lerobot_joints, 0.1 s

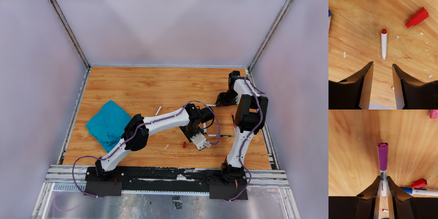R joints -7 120 91 -56 -2 82, 412 -309 34, 9 4 -100, -100 -2 -9, 9. L joints -66 134 122 -72 0 82, 231 -115 68, 4 -9 -100, -53 84 -10, 32. Camera -178 -12 970, 51 3 -86, 3 -100 -1
{"right_j1.pos": -6.7, "right_j2.pos": 119.6, "right_j3.pos": 90.6, "right_j4.pos": -55.8, "right_j5.pos": -2.4, "right_j6.pos": 82.1, "right_grip.pos": 10, "left_j1.pos": -65.6, "left_j2.pos": 134.3, "left_j3.pos": 122.3, "left_j4.pos": -71.5, "left_j5.pos": -0.5, "left_j6.pos": 82.5, "left_grip.pos": 36}

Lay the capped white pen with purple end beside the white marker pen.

{"right_j1.pos": -7.7, "right_j2.pos": 120.2, "right_j3.pos": 88.1, "right_j4.pos": -57.7, "right_j5.pos": 0.4, "right_j6.pos": 82.0, "right_grip.pos": 0, "left_j1.pos": -66.0, "left_j2.pos": 134.9, "left_j3.pos": 121.2, "left_j4.pos": -69.6, "left_j5.pos": -1.3, "left_j6.pos": 82.1, "left_grip.pos": 37}
